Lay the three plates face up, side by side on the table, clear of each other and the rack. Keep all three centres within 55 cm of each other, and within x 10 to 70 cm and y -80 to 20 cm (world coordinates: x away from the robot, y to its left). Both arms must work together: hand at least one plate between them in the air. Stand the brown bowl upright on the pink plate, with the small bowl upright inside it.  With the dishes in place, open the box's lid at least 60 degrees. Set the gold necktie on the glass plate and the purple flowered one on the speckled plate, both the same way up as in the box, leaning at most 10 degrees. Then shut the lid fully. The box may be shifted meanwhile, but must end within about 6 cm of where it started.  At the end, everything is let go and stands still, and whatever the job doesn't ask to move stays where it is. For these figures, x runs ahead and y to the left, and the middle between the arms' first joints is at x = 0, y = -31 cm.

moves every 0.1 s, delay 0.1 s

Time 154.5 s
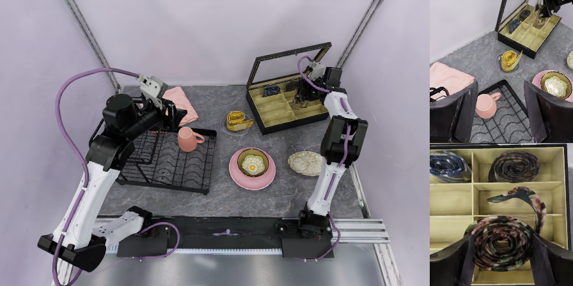C561 R594712434480562576596496528060 L470647361561515578579498439056

R504477450
R504479448
R502474452505499500490
R500472455507498499490
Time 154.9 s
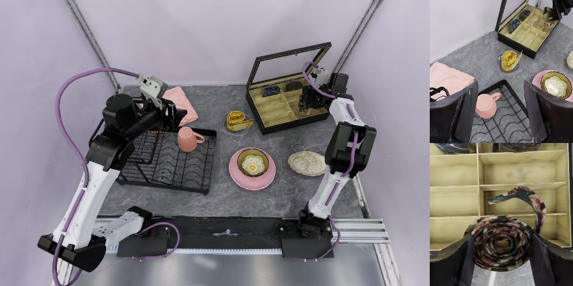C561 R596714417481567572597499526060 L470647361561515578579498439056

R498471470508497499490
R497474471508497499490
R496477470508497500490
R494484459506498500490
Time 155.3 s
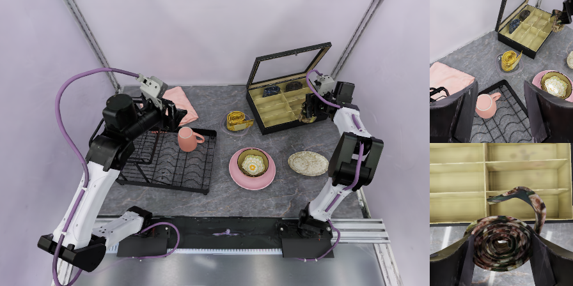C561 R596712406481565573596498527060 L470647361561515578579498439056

R495481468506498500490
R495478470507498499490
R494479469507497499490
R493486458505497500490
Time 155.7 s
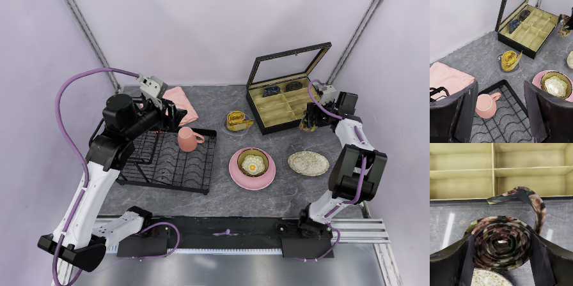C561 R595712395481565574596497527060 L470647361561515578579498439056

R494486467505498500490
R494485467505498500490
R492489464504497501490
R491494455503497501490
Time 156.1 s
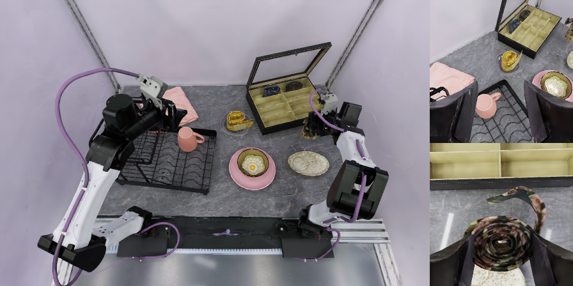C561 R594711384481564575596496527060 L470647361561515578579498439056

R493492464503497501490
R491492464503497501490
R490496462502497501490
R489503455500497502490
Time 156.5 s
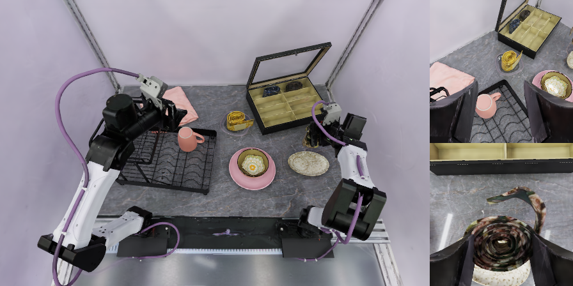C561 R594710373482562577596495527060 L470647361561515578579498439056

R489511458500497502490
R489517467500497502490
R490521476499496503490
R492521486500497502490
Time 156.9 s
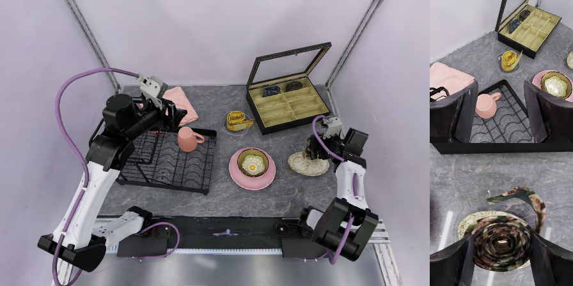C561 R592716361481563575596496527060 L470647361561515578579498439056

R495513496502497501490
R496510500504497500490
R497506503505497500490
R497505504504498501490
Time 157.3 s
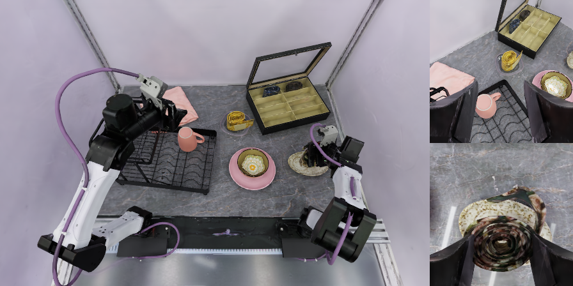C561 R592722359481564575596497528060 L470647361561515578579498439056

R497505504503498501490
R497505504503498501490
R497506503503498501490
R497506502502498501490
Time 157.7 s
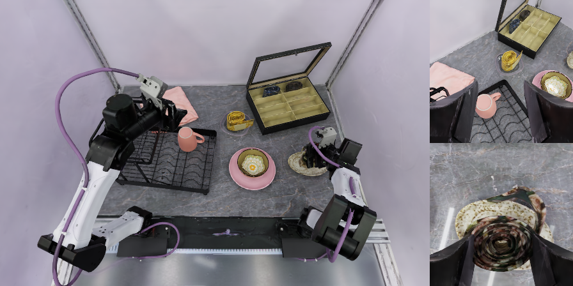C561 R592725359481563575596496528060 L470647361561515578579498439056

R497503502502498501490
R497499502502498501490
R497497502503498501490
R497498501502498502490
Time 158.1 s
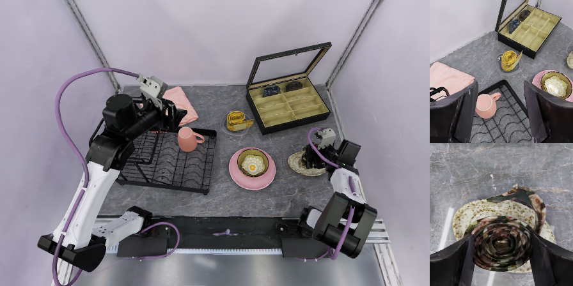C561 R592726359481563575596496528060 L470647361561515578579498439056

R496498501502498502490
R496498501502498502490
R496498500
R497499500
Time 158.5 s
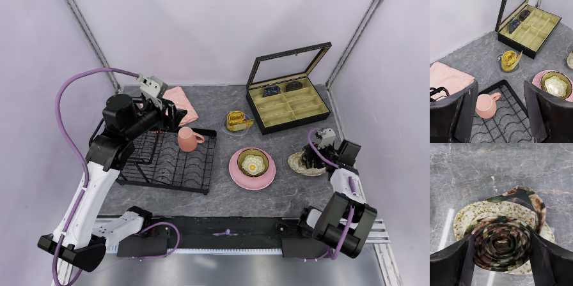C561 R591726359479562576596496529060 L470647361561515578579498439056

hold
hold
hold
hold
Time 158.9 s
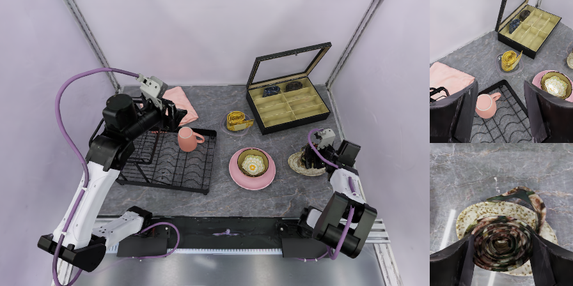C561 R591726359478561576595497530060 L470647361561515578579498439056

hold
R504507498
R507515497499501500490
R506517497
R503515499
